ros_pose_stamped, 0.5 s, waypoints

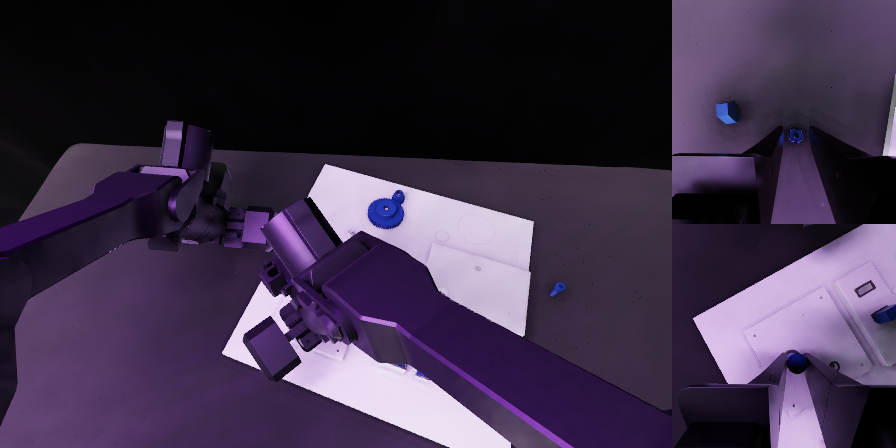R 350 71 50, 30 27 -92, 67 -74 0, 14. L 496 227 22, 47 -2 -89, -5 -100 0, 23. Camera 153 27 540, 58 4 -82, 6 -100 0
right_pose: {position: {x: 0.3504, y: 0.0714, z: 0.0497}, orientation: {x: -0.913, y: -0.353, z: -0.191, w: 0.074}}
right_gripper: {position: 0.0140}
left_pose: {position: {x: 0.4955, y: 0.2267, z: 0.0222}, orientation: {x: 0.971, y: -0.024, z: 0.240, w: 0.006}}
left_gripper: {position: 0.0234}

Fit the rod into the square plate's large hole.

right_pose: {position: {x: 0.3488, y: 0.0700, z: 0.0447}, orientation: {x: -0.905, y: -0.350, z: -0.225, w: 0.086}}
right_gripper: {position: 0.0096}
left_pose: {position: {x: 0.4956, y: 0.2267, z: 0.0178}, orientation: {x: 0.971, y: -0.024, z: 0.239, w: 0.006}}
left_gripper: {position: 0.0232}
